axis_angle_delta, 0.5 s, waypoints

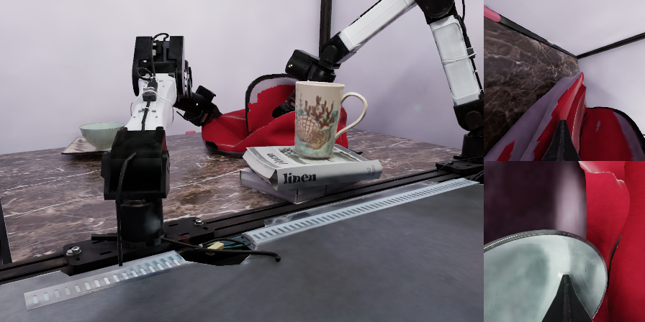R 376 -161 38, 31 26 -92, 94 7 34, 0. L 568 -21 88, 33 -87 -36, -21 -44 87, 0. Camera -552 563 269, 83 -49 -25, -51 -86 -1

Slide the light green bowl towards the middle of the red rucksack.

right position: -3.1 -1.6 6.8; rotation: -0.77 0.63 -0.03 7.1
left position: 0.0 0.0 0.0
